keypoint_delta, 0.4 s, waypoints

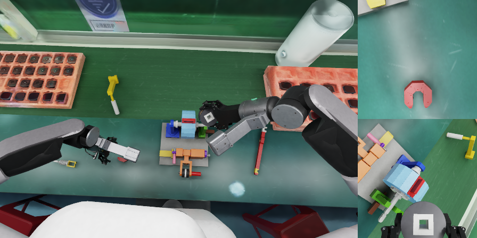R 95 563 206, -53 82 23, -51 -52 68, 58. L -278 777 129, -1 100 -1, -30 -2 -95, 70. Camera 841, 0 94 33, 100 0 0

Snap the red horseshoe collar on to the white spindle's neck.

R500500500492491511508508489 L537536487500500498504498506
